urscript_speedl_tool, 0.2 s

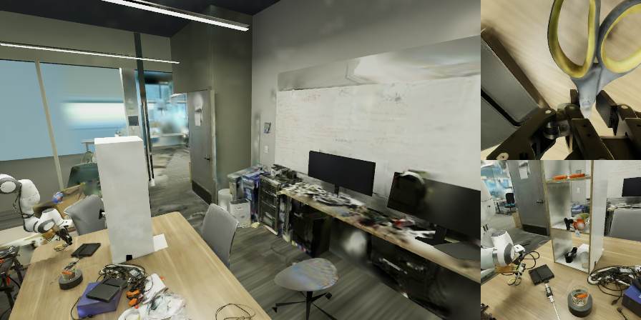R -1389 1087 1608, 11 97 23, -91 1 42, 21. Camera 1152, 0 24 97, 100 0 0

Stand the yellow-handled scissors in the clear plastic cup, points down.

speedl(in_tool([0.053, -0.119, -0.075, 0.13, 0.40, -0.22]), a=5)
rq_move(255)
